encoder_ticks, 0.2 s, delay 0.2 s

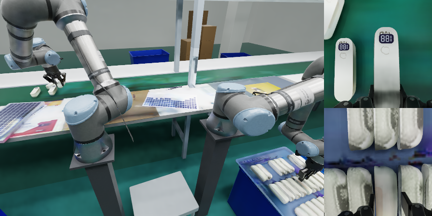R joints -186 -160 -104 -6 90 -98, -189 -822 -337, 0 0 -100, 3 -100 0, 41. L joints -51 -121 -96 -39 79 37, 653 595 71, 30 0 -95, 0 -100 0, 34. Camera -525 142 511, 82 -21 -53, -25 -97 0
-67,226,861,1983,3071,934,41,1466,672,951,1607,2947,2474,34

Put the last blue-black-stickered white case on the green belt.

-70,210,867,1992,3071,931,41,1465,668,948,1614,2947,2473,0
